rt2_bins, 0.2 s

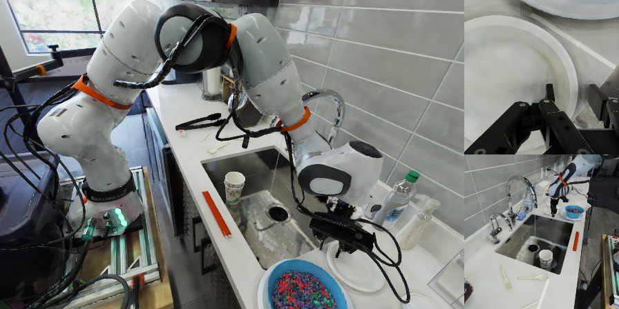R 557 -351 184, 3 -6 -100, -54 84 -7, 42. Camera 105 -601 774, 35 76 -55, 92 -39 5

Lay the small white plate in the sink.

0 128 128 128 128 128 128 135
